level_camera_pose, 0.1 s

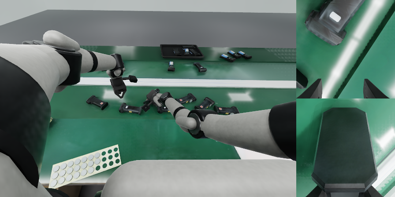R 28 626 604, -26 72 64, -69 -60 40, 28. L -160 499 511, 0 100 1, 43 1 -90, 36. Base. Camera 660, 1 72 69, 100 -1 0
R507657401474572564431440540028 L460625378500600501543501410036 B500500500

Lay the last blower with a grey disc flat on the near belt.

R505655402472571565431438538000 L460624378500600501543501410035
